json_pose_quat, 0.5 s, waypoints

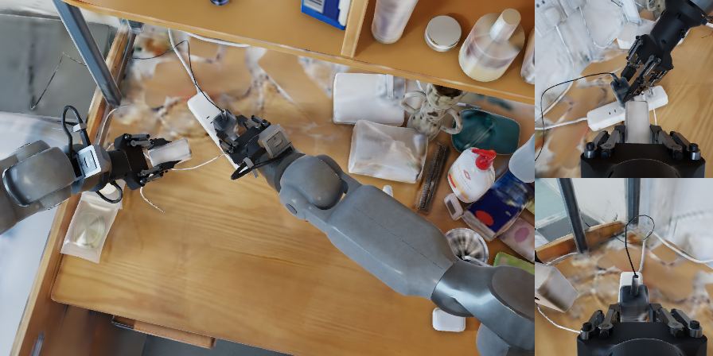R 558 146 64, 44 61 -66, 81 -58 -1, 38. L 468 216 114, 51 -50 -70, -81 -54 -21, 32. Camera 119 -39 1332, 27 7 -96, 24 -97 0
{"right": {"position": [0.558, 0.146, 0.064], "rotation": [0.191, -0.811, -0.414, -0.366], "gripper": 0.038}, "left": {"position": [0.468, 0.216, 0.114], "rotation": [0.090, 0.794, -0.469, 0.377], "gripper": 0.032}}

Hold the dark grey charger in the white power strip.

{"right": {"position": [0.560, 0.142, 0.060], "rotation": [0.184, -0.815, -0.413, -0.363], "gripper": 0.000}, "left": {"position": [0.429, 0.167, 0.114], "rotation": [0.070, 0.725, -0.562, 0.393], "gripper": 0.000}}
